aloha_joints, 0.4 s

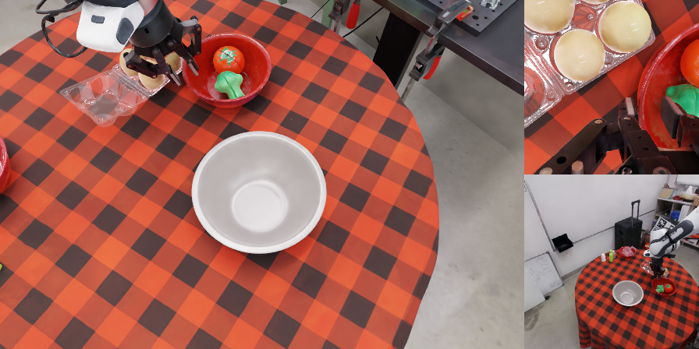R joints -23 51 6 -97 -6 131 -82, 560 -167 67, -25 11 -96, -90 35 28, 31. Camera 786 261 599, -32 -32 -89, -73 69 1
[-0.409, 0.882, 0.103, -1.690, -0.108, 2.289, -1.439, 0.35]

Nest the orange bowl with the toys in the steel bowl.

[-0.402, 0.916, 0.096, -1.683, -0.113, 2.324, -1.434, 0.34]
